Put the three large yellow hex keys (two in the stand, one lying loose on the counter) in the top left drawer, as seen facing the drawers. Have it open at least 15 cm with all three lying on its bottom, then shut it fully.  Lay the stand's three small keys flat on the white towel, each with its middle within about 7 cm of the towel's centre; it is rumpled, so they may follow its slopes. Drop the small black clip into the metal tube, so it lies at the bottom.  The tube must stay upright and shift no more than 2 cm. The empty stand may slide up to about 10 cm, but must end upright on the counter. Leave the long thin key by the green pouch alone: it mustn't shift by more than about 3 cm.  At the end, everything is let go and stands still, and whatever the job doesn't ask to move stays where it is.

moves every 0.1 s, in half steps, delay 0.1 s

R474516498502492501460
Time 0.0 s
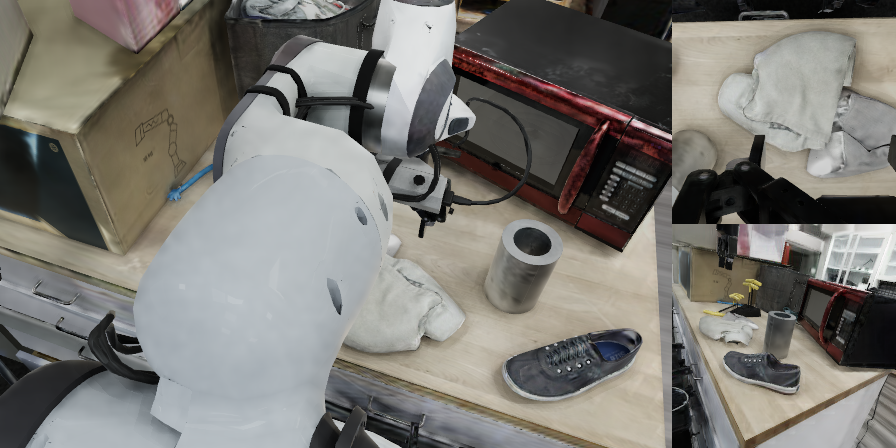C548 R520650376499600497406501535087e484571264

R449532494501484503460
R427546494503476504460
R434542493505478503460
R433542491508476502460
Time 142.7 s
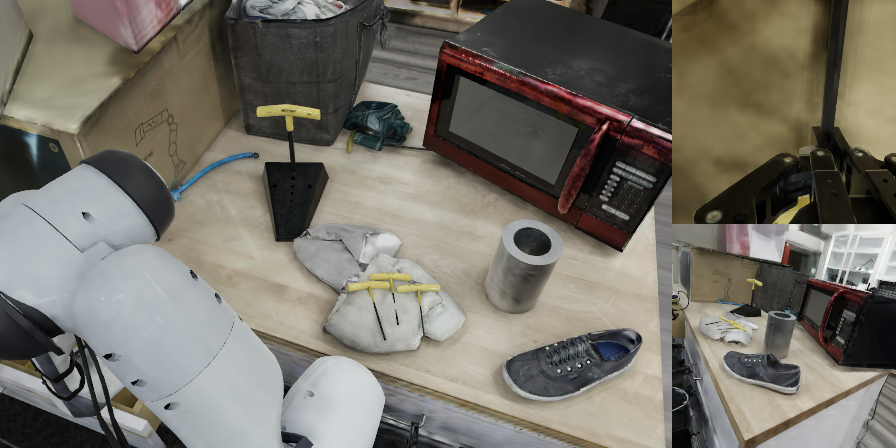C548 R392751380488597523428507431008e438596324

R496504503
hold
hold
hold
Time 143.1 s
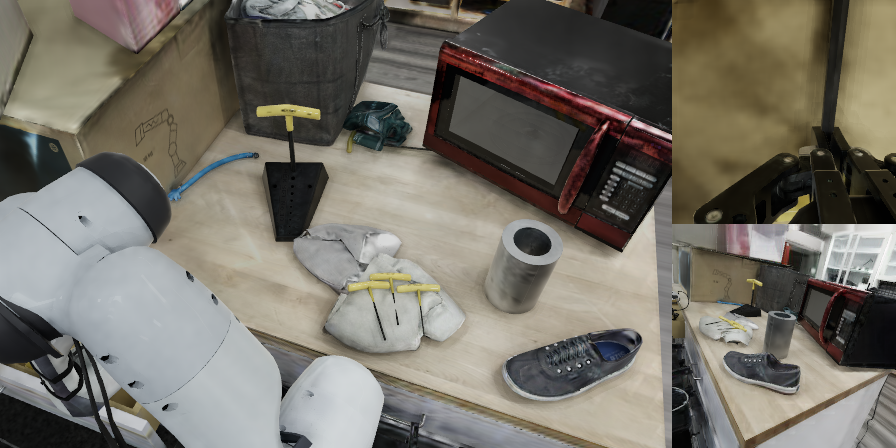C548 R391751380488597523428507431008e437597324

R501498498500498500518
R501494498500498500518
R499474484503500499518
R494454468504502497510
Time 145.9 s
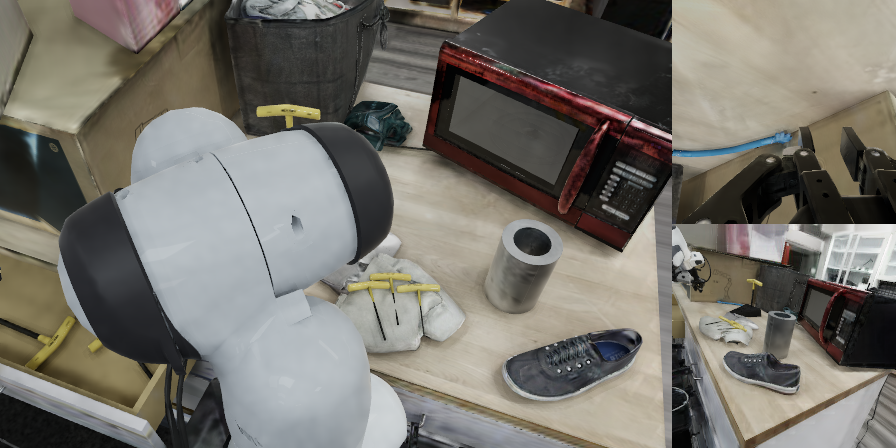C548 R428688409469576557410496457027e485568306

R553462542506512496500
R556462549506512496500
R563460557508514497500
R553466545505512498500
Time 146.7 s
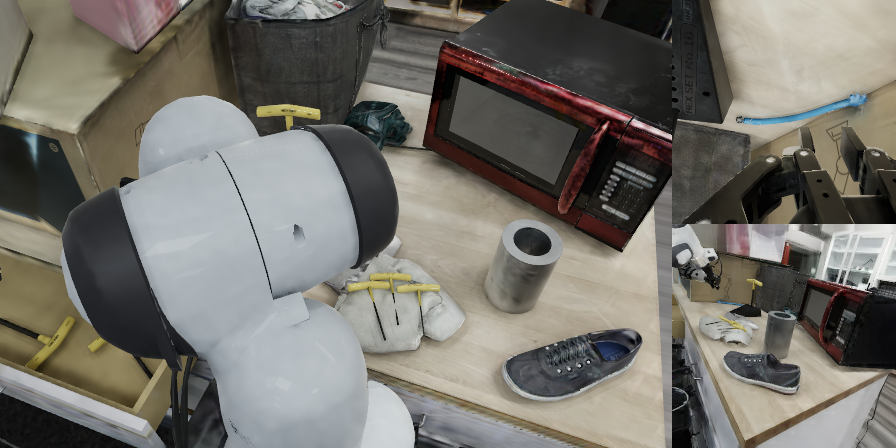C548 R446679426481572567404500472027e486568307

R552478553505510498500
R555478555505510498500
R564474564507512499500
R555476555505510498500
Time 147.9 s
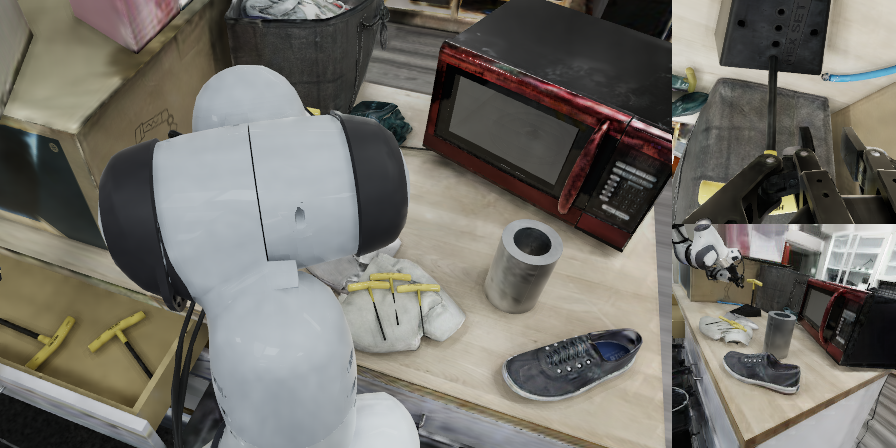C548 R468672448490567574401501485027e488570316

R528486525504504502500
R521486520
R519486516504502502500
R517486515
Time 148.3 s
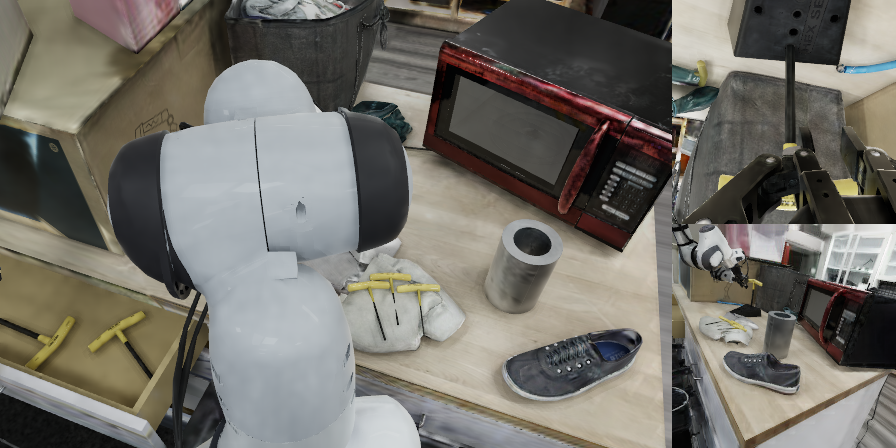C548 R471672451491566575401502487027e488570318

R516486513503504504500
R518486514
R513488509
R510488507
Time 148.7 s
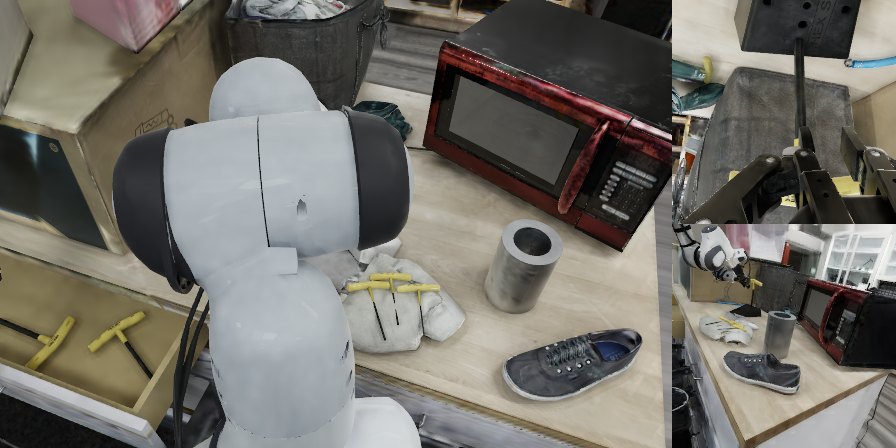C548 R473671453492565575401501489027e488571319

R507490504
R504490500
R503490499
R504490497
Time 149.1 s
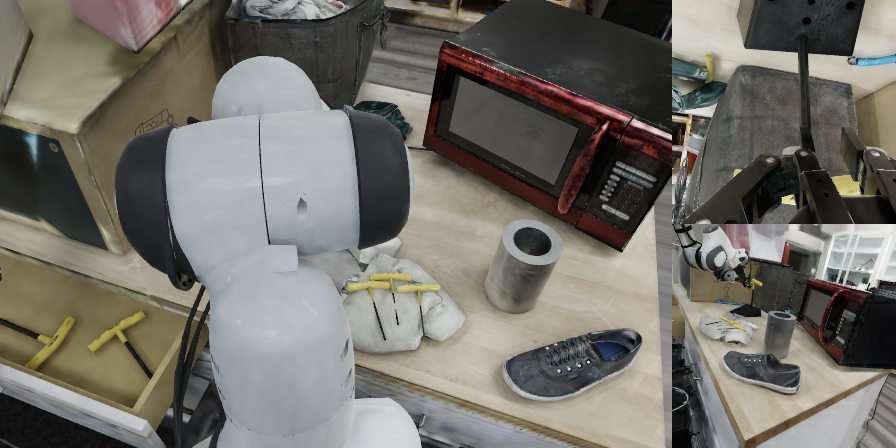C548 R474671454492565575401501489027e489571319

R504490497
R502492496
R498492495
R496494496
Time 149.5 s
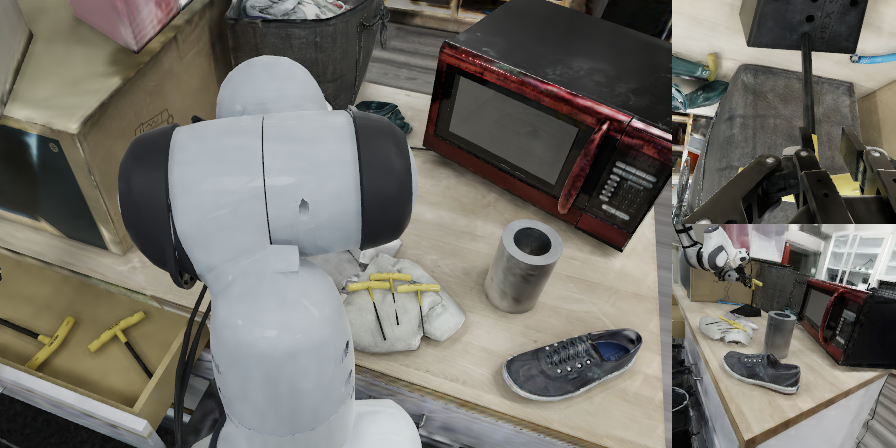C548 R475670454492565576401500489027e489571319

R496494496
R498496495
R501498494
R503500495
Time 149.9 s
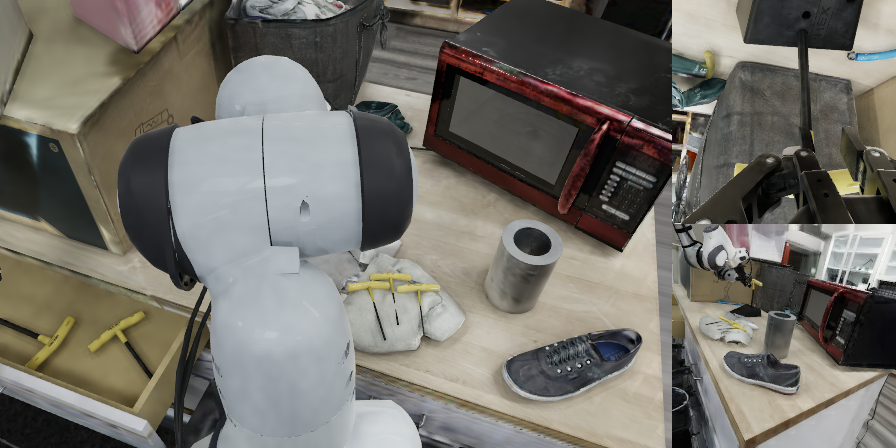C548 R474669454491565576401500489027e489571319

R503502495
R501504494
R501504494
R501504494
R500502496
hold
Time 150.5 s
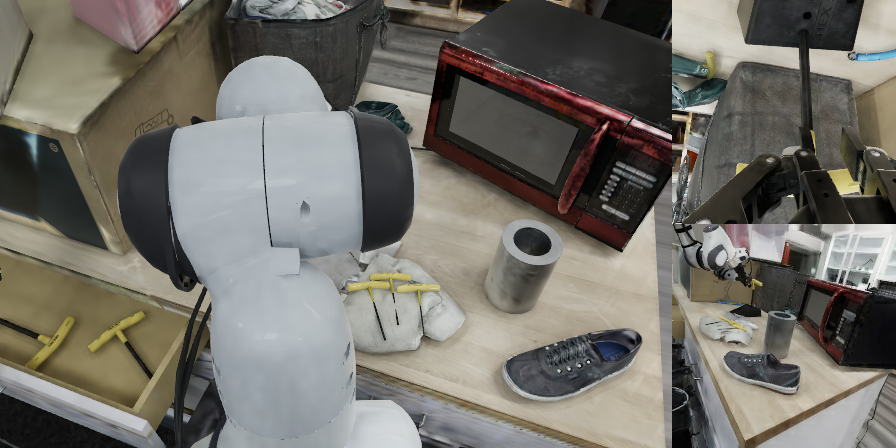C548 R474670454492565576401500489027e489571319

hold
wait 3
R502516519
R505528534
R506538546
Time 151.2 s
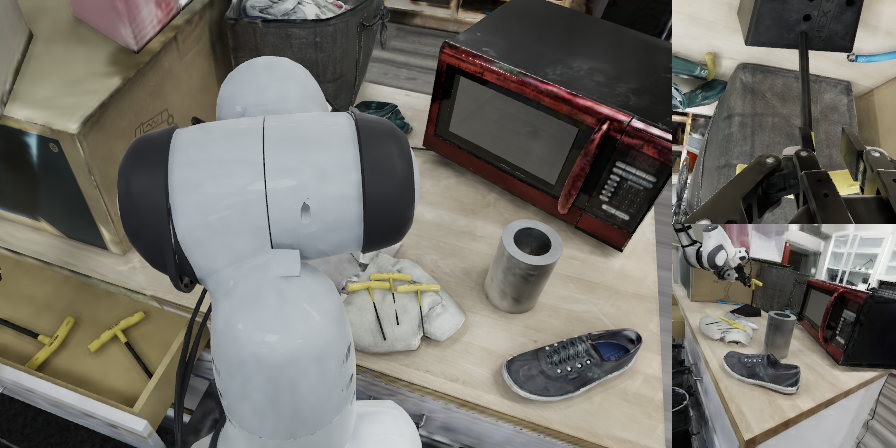C548 R474670453491565575401500488027e489571320

R507540557502502501500
R502534557
R496528556
R493524553
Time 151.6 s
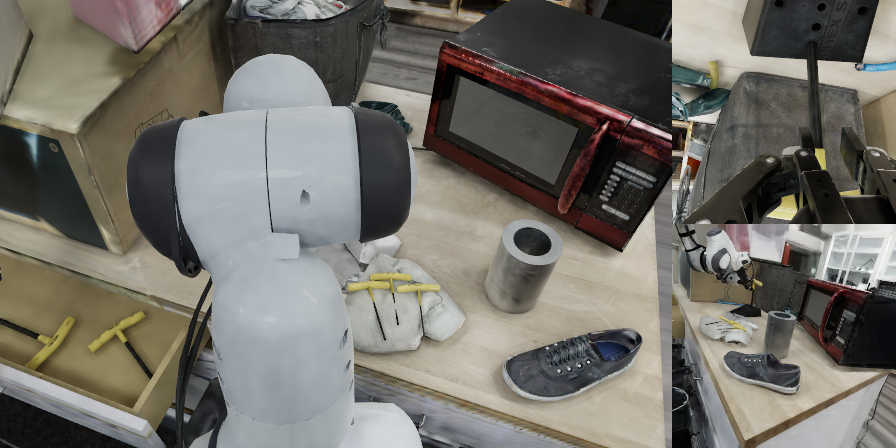C548 R476675457492567574401500489027e489573324

R493520548506500501500
R494520546506500501500
R495518545506500501500
R495518545506500501500
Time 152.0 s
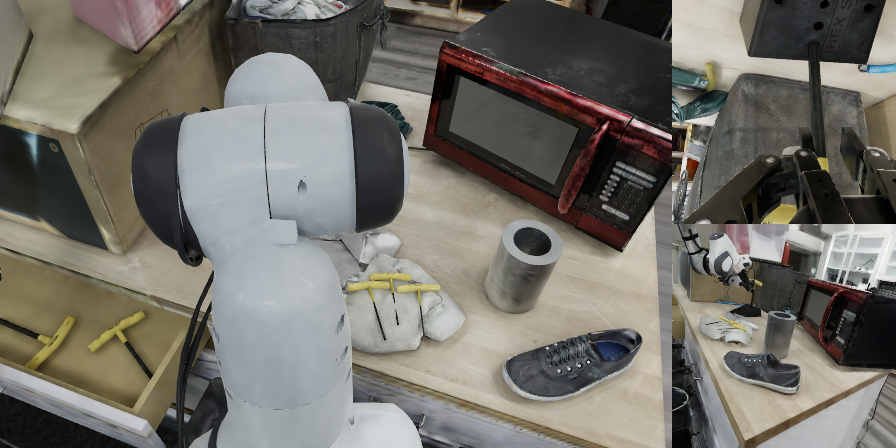C548 R475677460492567574401500489027e488574327

R495518545506500501500
R495516540506500501500
R495512536506502501500
R498508530505502503500
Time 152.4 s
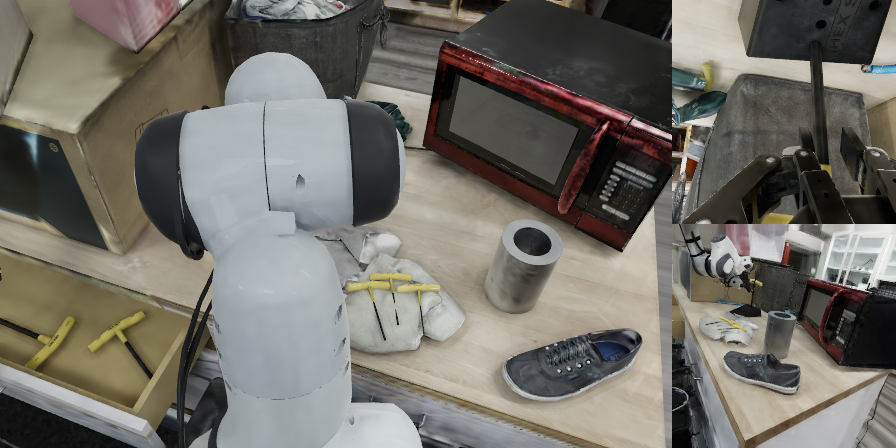C548 R475678462492567574401501489027e488575330

R497506528505502503500
R498506526505500503500
R498506526
R497508523
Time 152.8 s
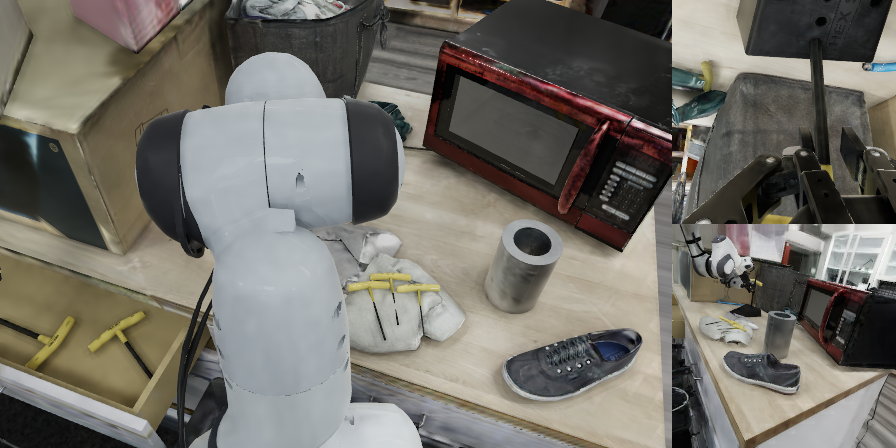C548 R475678463492566575401500490027e488576331

R498506517
R497504510
R498500504
hold
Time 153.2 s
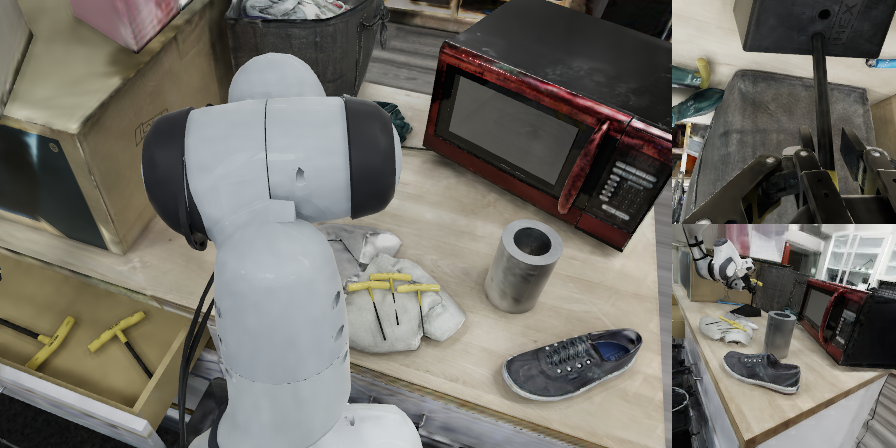C548 R475680466492565576401500489027e488578334

R500496496
R500496496
R500496496
R500496496
R500496496
R500496496
R500496496
R500496496
R501498494
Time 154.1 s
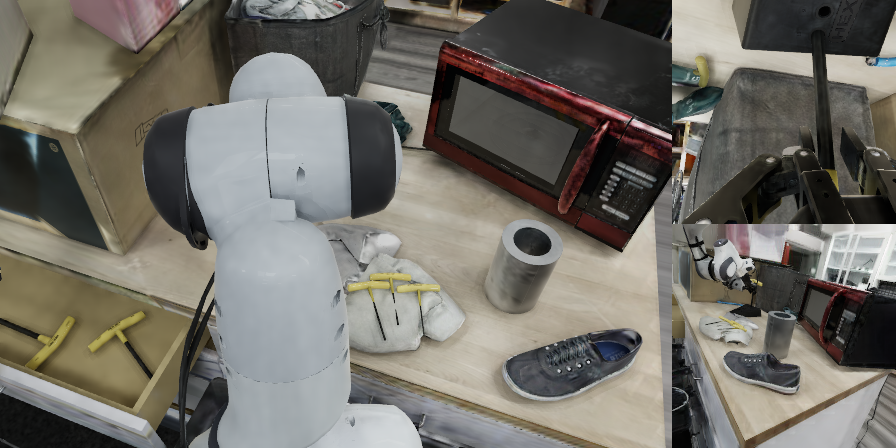C548 R475679466492564576401500489027e488578334

R501500494
R501502494
R501502494
R501504494
R501504494
R501502494
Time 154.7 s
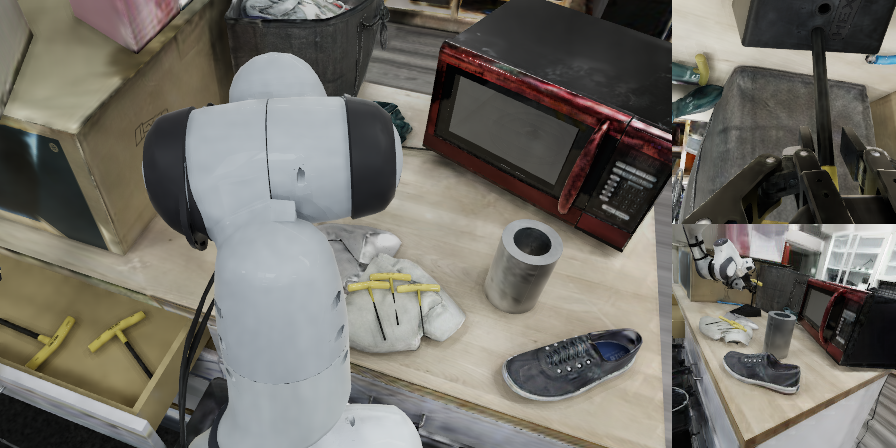C548 R475679466492564576401500489027e488578334

hold
hold
hold
hold
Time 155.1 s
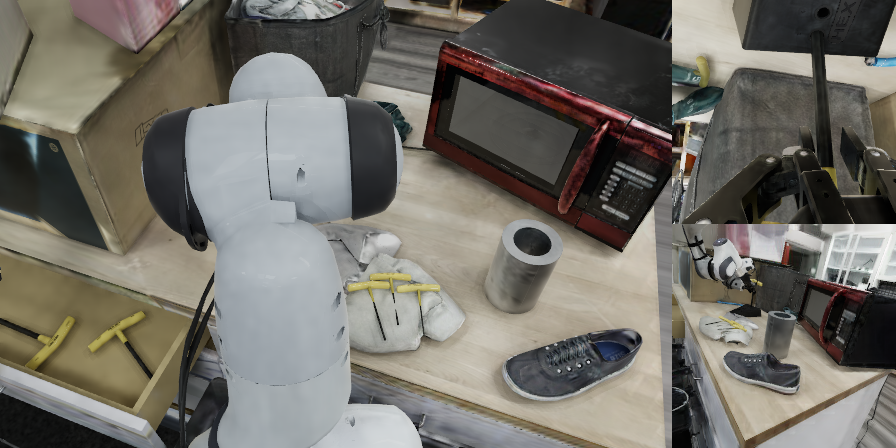C548 R475679465492564576401500489027e488577333

hold
hold
R499502502501500498472
R499500502501500498472
R499500502501500498475
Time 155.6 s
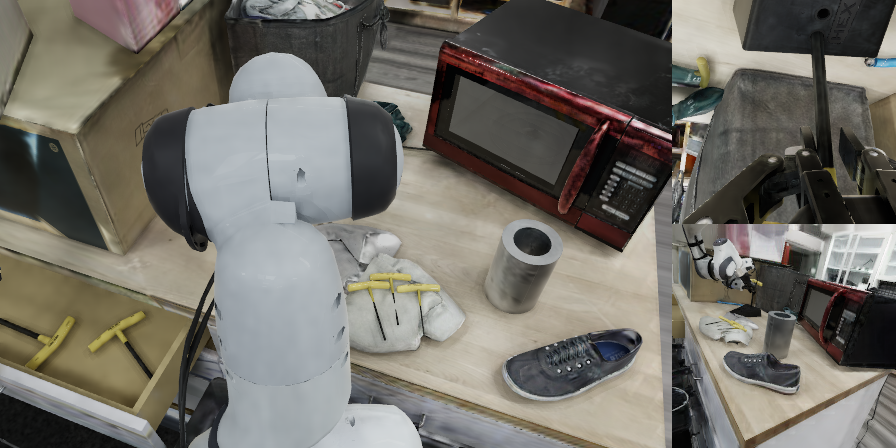C548 R475679465492565576401500489015e488577333

R499500502501500498485
R501500503501500498489
R501500503501500498489
R501500503500500500489
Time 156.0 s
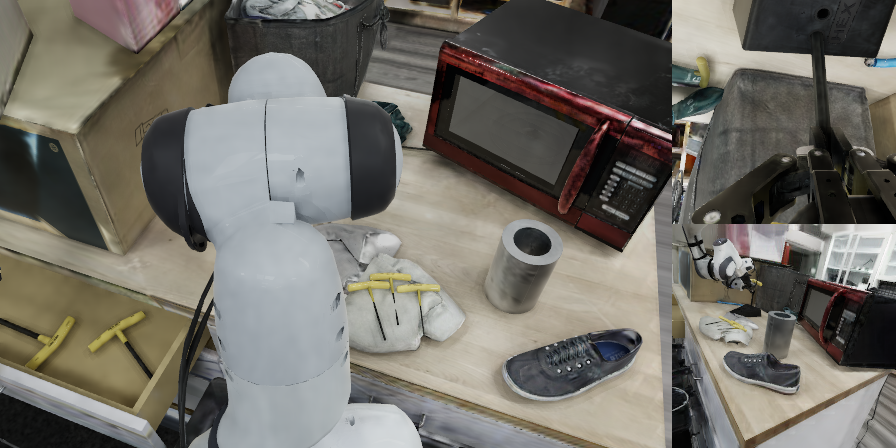C548 R475679465492565576401500489011e488577333

hold
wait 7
R502470501
R503440499
R503406495
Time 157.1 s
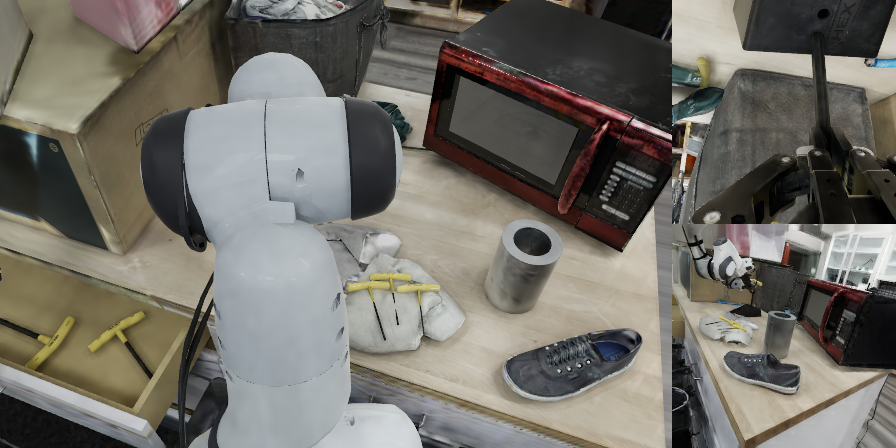C548 R475678465492565575401500490011e488576331

R501380489
R492370471
R483370453501498498490
R468398430499498497490
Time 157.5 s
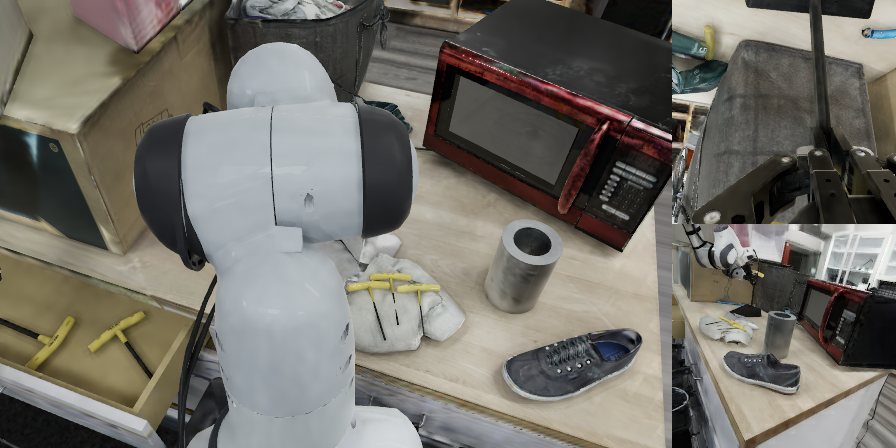C548 R475662464492565576401501489011e490572321

R455426412496496498490
R451450401495496497490
R467470418
R469482419496498498490
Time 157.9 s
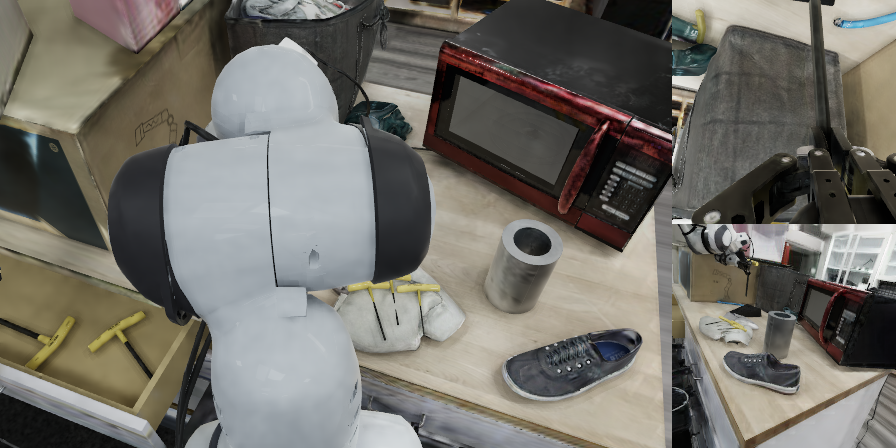C548 R467652454491567574401503485011e491568308

R465488419496496498490
R455492412496494498490
R458490427
R455494426498496499490
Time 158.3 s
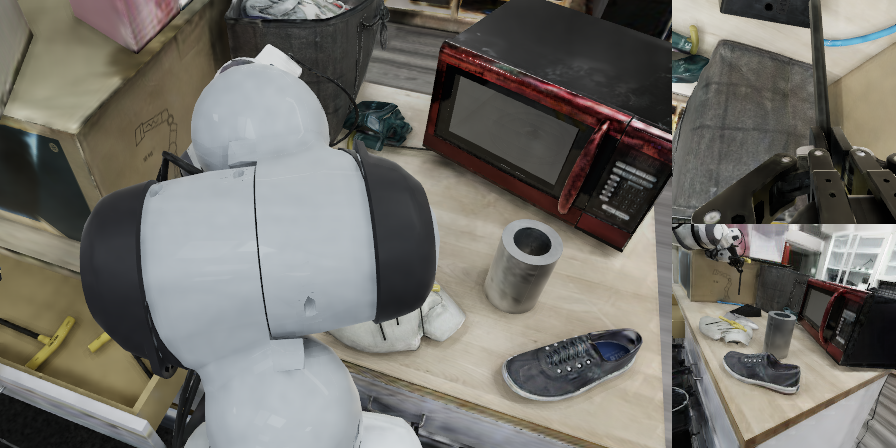C548 R462652444490569572402505481011e490566299

R452498422498496499490
R446504417496496498490
R459500430
R459502430497498501490
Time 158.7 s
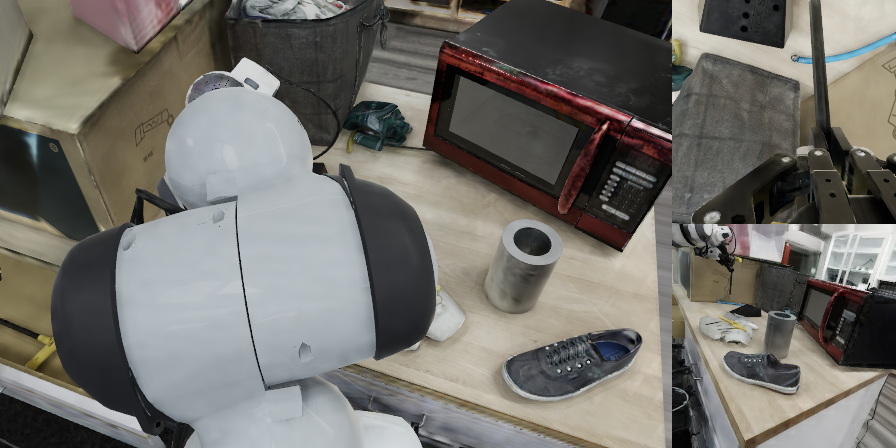C548 R454654434489571569403506478011e489566291

R456504428499496502490
R448510422497494501490
R455506434
R453506434499496502490e494506445
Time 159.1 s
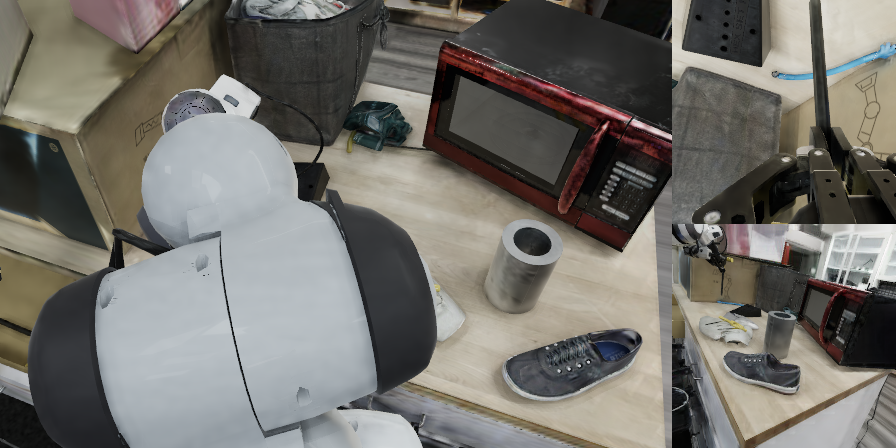C548 R447657424487573567404508473011e488567284

R450506430500496500490
R444512425498496499490
R461506440
R464504439499498502490
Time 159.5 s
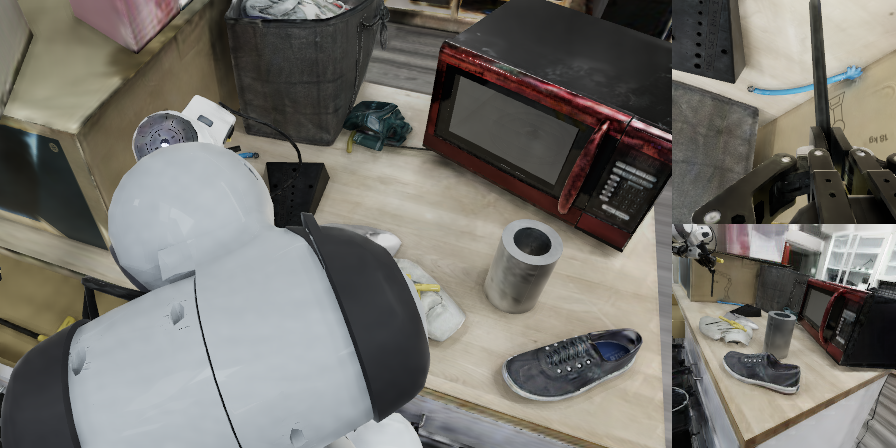C548 R439661414486575564405509469011e487567279

R460506437499498502490
R449510429498498504490
R455504439
R451504437500498504490
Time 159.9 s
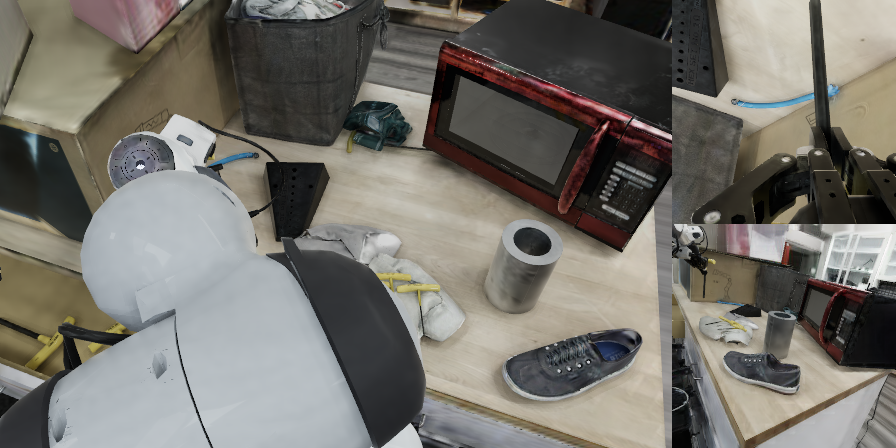C548 R434664406486577563406510466011e487568275

R450506434499496502490
R443510426498496504490
R452506440
R452510440498496504490
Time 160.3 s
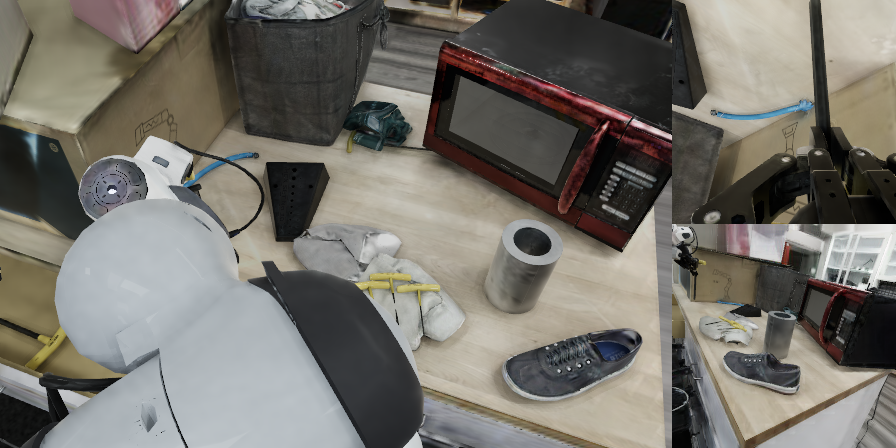C548 R427667397485578560408511463011e487569271

R449516441496494503490
R443524435496492504490
R452516449497494505490
R451526451495492506490
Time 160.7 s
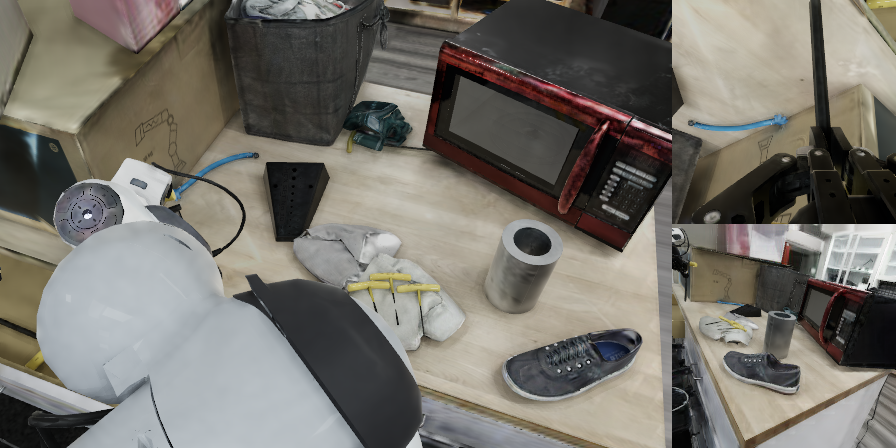C548 R420672389483580558410511458011e488570269

R448534451493488505490
R439546447490484506490
R445538459491488509490
R442548464490484511490
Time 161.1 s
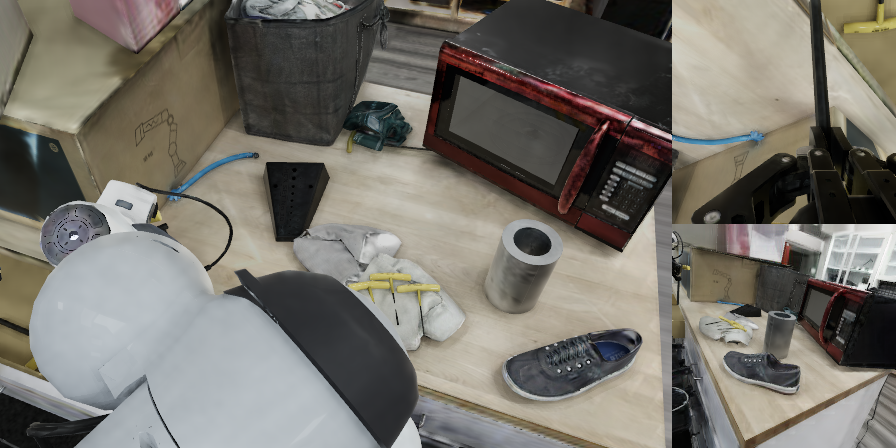C548 R416678382481583553413512451011e487569271

R440556467487480512490
R435570465486476511490
R445556472488480510490
R445562476487478509490
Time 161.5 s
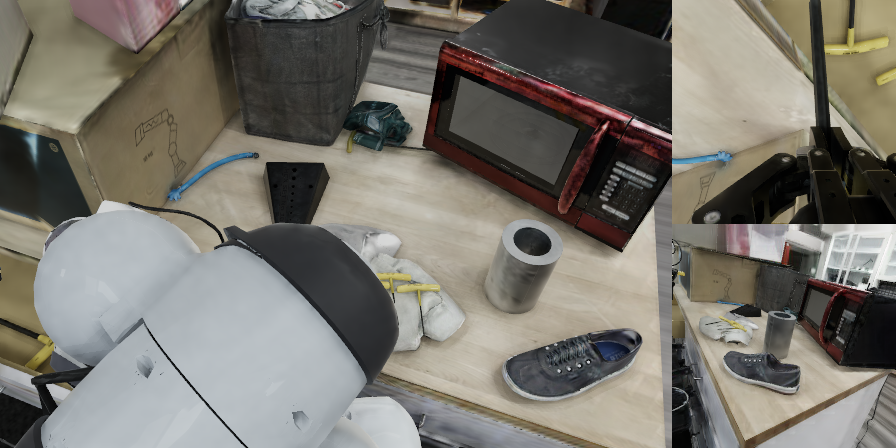C548 R410687377476585546418507444011e485568280

R442566477487474509490
R438574477487470509490
R444558487488476510490
R442560491488476510490
